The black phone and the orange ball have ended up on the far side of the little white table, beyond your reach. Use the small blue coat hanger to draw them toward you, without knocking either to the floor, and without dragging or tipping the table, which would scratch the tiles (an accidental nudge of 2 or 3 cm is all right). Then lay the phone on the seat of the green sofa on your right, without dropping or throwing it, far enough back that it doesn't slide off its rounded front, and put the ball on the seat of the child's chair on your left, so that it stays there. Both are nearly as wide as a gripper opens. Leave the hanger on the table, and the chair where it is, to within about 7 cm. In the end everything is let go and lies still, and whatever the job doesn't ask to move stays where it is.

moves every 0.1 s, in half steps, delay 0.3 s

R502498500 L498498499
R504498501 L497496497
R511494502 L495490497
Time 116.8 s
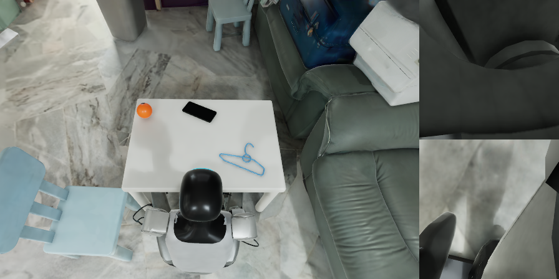C560 R532823344492586550598498520078e536741303 L445830323495596529600505500078e454741298

R515490505 L494486499502500500500
R529478510 L487476497506498499500
R542472513 L482466492506498499500
R555462506 L477454489508496498500
R559456498503502503500 L474446487510496498500
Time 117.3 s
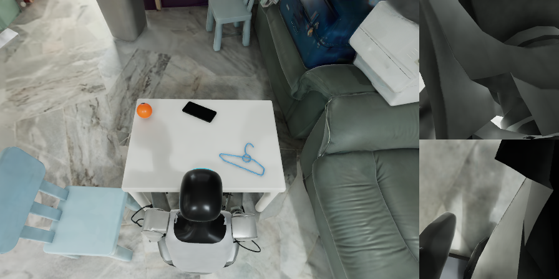C560 R535822344492586550598497521078e538742297 L443828320494596529600506502078e454741289

R556454487503504503500 L471432490516494496500
R551452480503506503500 L468424487518492496500
R549452464505508505500 L471412490522494497500
R548452452505510505500 L472406494524496498500
R546442444509510504500 L471396499529498499500
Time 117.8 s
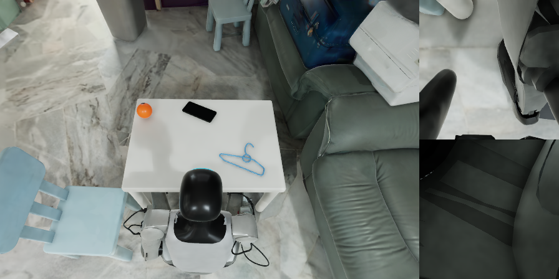C560 R547815341492587549598497520078e544742287 L439818314495594533600503505078e453738274

R546434442514510505500 L469388501533502500500
R547416446522508505500 L464370506540508503500
R549402454528506506500 L462354511544512504500
R550378468538504505500 L462344515546514506500
R550362476546502504500 L463342517546516504500
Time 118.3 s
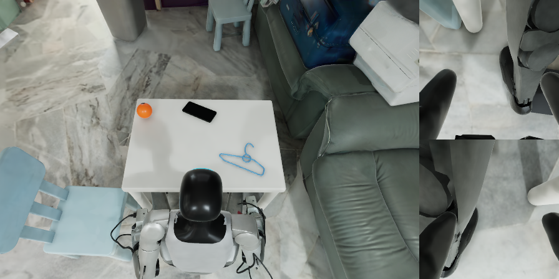C560 R557804324492584553599500514078e548736267 L434796310498586551600498507078e452727257

R546348487552498504500 L466342520542520504500
R544342494552496504500 L468340522538522503500
R541336501552492504500 L476344528533524502500
R540334503552490504500 L481350533531526501500
R537336510553486506500 L499370549525528502492
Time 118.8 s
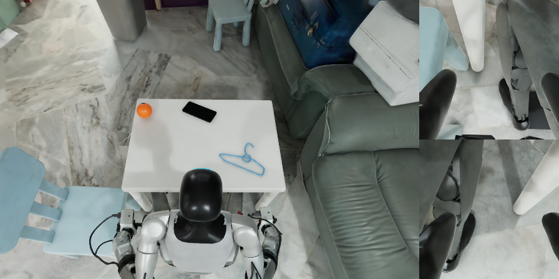C560 R565780317488567573599502514078e548725252 L428767312505568573600497496078e451714247

R536338512551484507500 L515390562519530502492
R532342523547478509500 L537420578511534502500
R534346529545476510500 L550440589508534500500
R529364534540474511500 L556458590504532501500
R528380532534476513500 L555468586502530501500
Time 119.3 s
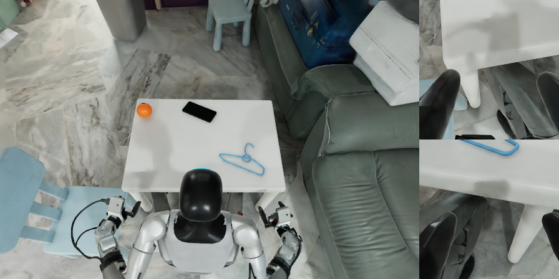C560 R570747320473534590596503527078e551718248 L429740323525553581596498472071e441706249

R522412524525484511500 L560478580500530502500
R520434516518490508500 L565486577500530502500
R515462505509496504500 L567496566499528502500
R514476499 L568500560496526501500
R511486495 L561506549496522501500
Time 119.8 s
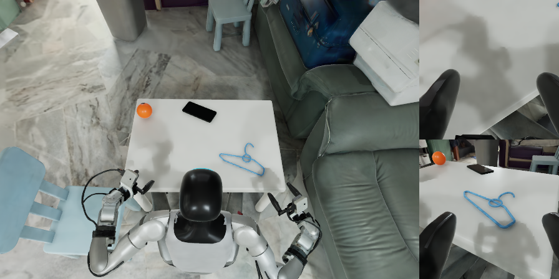C560 R573722329452506587588502548078e563716255 L446732346550549571582500443071e424706268

R509486496 L555508541496520501500
R509486496503504497500 L547508532496516501500
R509486496503504497500 L542504531499514502500
R507490496 L535502529499512502500
R503494497 L533502527499512502500
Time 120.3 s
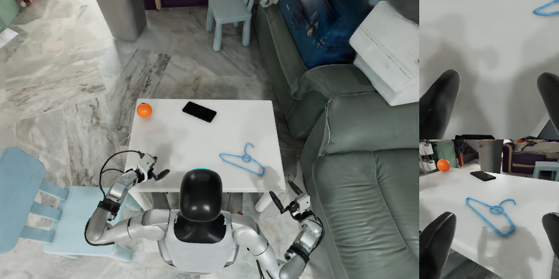C560 R574721329451504587587502549078e564716256 L461732357563551559568499427071e418705287

L530502524499512502500
L530504524499512502500
L533504525501512504500
L535504527501514504500
L541506527501516504500
